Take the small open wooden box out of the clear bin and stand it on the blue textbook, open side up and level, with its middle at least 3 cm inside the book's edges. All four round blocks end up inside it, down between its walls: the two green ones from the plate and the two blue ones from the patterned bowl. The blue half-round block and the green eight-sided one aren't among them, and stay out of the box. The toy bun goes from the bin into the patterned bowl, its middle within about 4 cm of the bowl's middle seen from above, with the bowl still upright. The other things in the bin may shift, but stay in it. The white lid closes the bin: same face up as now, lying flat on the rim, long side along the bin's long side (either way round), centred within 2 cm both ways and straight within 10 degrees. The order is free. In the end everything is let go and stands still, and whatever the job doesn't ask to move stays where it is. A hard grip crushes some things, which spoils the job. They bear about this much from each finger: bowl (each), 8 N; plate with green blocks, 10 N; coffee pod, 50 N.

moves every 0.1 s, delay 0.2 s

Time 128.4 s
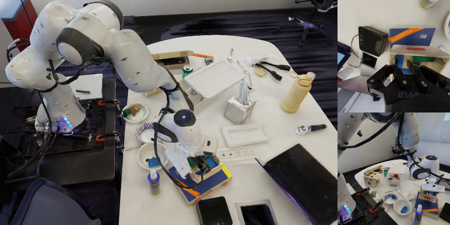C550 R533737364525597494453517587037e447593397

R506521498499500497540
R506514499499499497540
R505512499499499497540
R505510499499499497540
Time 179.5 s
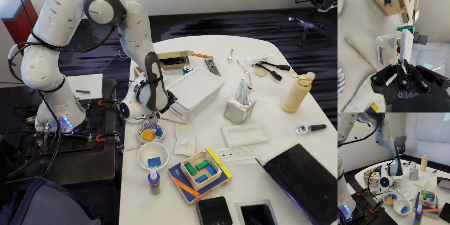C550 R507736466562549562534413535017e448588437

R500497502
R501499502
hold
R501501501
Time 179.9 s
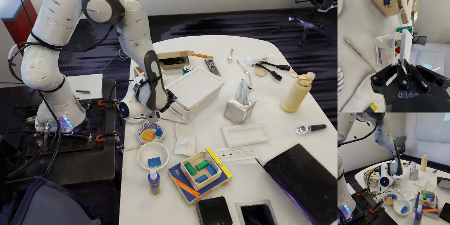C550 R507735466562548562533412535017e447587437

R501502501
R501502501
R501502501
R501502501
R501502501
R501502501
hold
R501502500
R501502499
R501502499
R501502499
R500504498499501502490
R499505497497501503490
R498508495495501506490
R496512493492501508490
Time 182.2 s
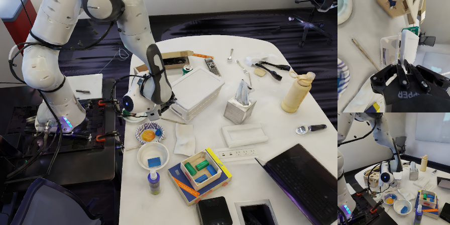C550 R507738466556558558541419542018e446586440

R496516493496502504490
R497515493496502503490
R497514493496502503490
R497513493497502503490
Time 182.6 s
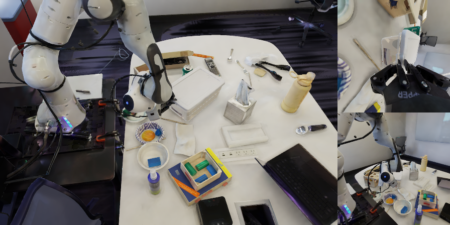C550 R506739466556560558542420543018e446586440

R497512493497502503519
R497510494497501502519
R498507496498501501519
R501501501500500500512
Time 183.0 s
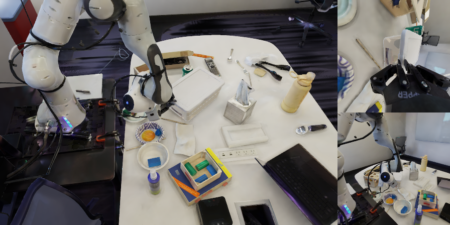C550 R506742465555562556544422544021e446587441

R503497503
R504495503
R502495503
R501495502
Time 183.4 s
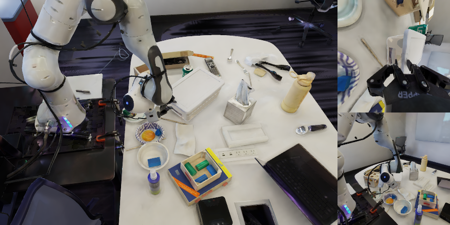C550 R505744464555564554546423545037e447588441

R499496502
R499496502
R499496502
R499496501
R499496500
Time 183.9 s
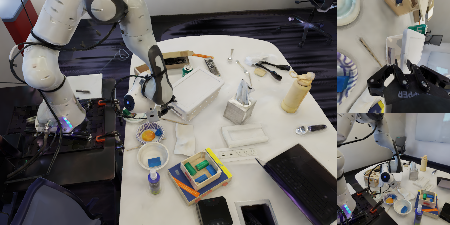C550 R506744464555564554545423545037e447588441

R499496500
R499497500
R498498500
R498499499
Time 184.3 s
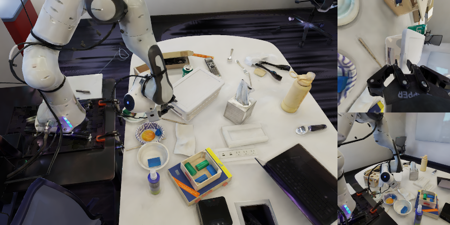C550 R506743465555563555545423545037e447588441

R498499499
hold
hold
hold
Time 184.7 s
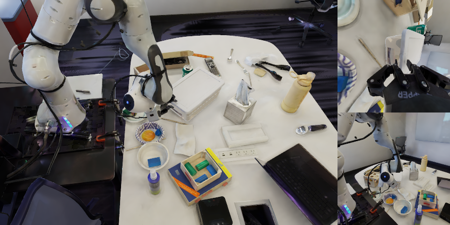C550 R506743465555563555545423544037e447587441

R497496496
R493492492
R489486488
R487481485
R487473484
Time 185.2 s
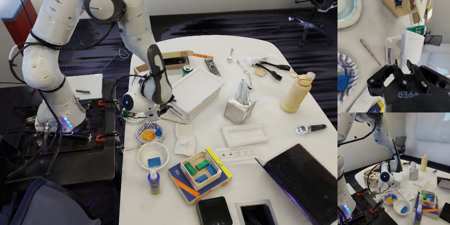C550 R504742464554564555545423545037e446586440

R488467484
R489456485
R489447485
R489443485
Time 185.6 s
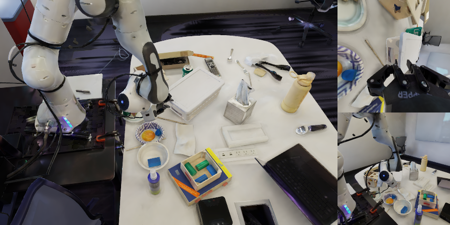C550 R501736460554563555545423545037e442581437

R489442486
R490451488
R492461490
R494475493
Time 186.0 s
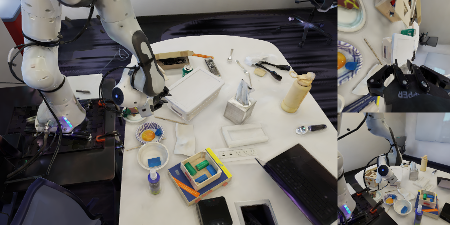C550 R498722457554563556543422545037e431571433

R497487494
R500495495
R501500495
R503501495
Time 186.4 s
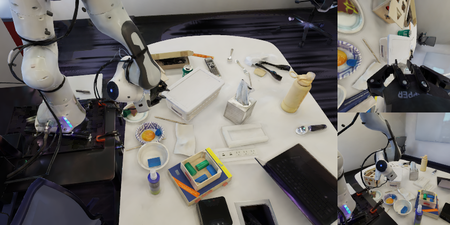C550 R496714456555562556542421545037e422565430

R503501495
R504500496
R504500498
R504499500
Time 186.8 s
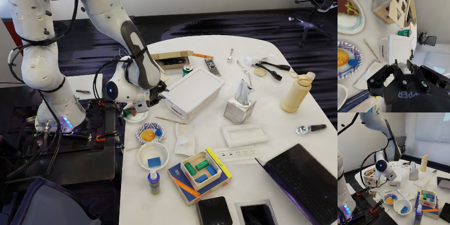C550 R495714455555563556544422545037e421564430

R503500501
R502500501
hold
R499501502
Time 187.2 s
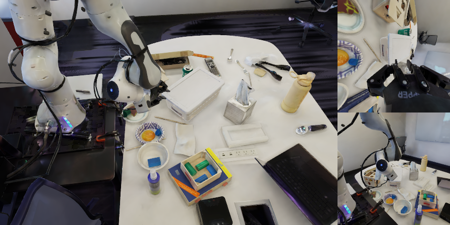C550 R496714455555563555545422544037e421564430

R499501502
R499501502
R499501501
hold
hold
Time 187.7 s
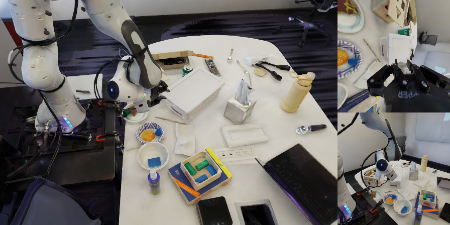C550 R496714455555563555545422544037e421564430

hold
hold
hold
hold
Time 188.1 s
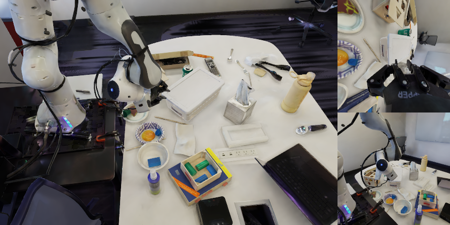C550 R496714455555563555545422544037e421564430

hold
hold
hold
hold
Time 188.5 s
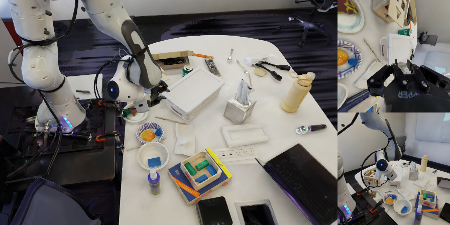C550 R496714455555563555545422544037e421564430

hold
hold
hold
hold
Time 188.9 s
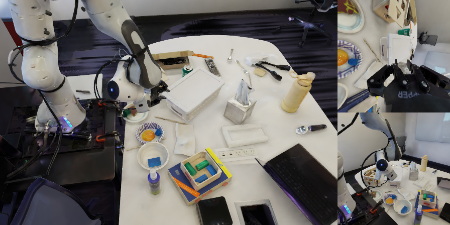C550 R496714455555563555545422544036e421564430

done
